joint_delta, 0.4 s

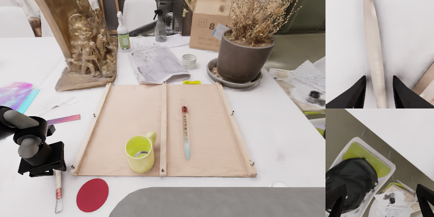R joints -94 61 -88 -26 28 -85 -99, 378 -519 309, 0 0 -100, 77 64 0, 89. L joints -84 75 -115 -92 126 35 18, 274 396 12, 0 -1 -100, 36 -93 1, 35. Torso joints 512. Base. Camera 65 60 503, 69 1 -72, 1 -100 -1

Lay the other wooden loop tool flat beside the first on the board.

L500500501499500498504465
